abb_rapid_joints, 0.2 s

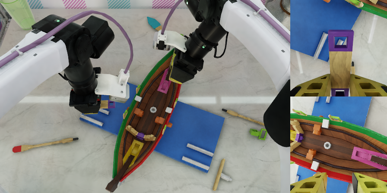R joints 23 128 123 -83 -31 -56, 369 -55 158, -18 48 -86, 96 -11 -27, 29. L joints -28 103 89 -78 1 59, 289 154 142, -4 1 -100, -100 -5 4, 20. Camera 12 2 714, 46 3 -89, 1 -100 -2
T_ROB_R: MoveAbsJ [23.4,127.5,122.6,-83.3,-30.7,-55.6], vmax, fine, tool0;
T_ROB_R: g_MoveTo 28.9;
T_ROB_L: MoveAbsJ [-27.9,103.4,89.2,-77.7,0.6,59.3], vmax, fine, tool0;
T_ROB_L: g_MoveTo 20.1;

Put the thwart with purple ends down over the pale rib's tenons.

T_ROB_R: MoveAbsJ [24.1,130.0,124.2,-84.9,-34.3,-59.0], vmax, fine, tool0;
T_ROB_R: g_MoveTo 29.7;
T_ROB_L: MoveAbsJ [-40.8,102.7,90.8,-76.7,0.0,60.1], vmax, fine, tool0;
T_ROB_L: g_MoveTo 0.0;
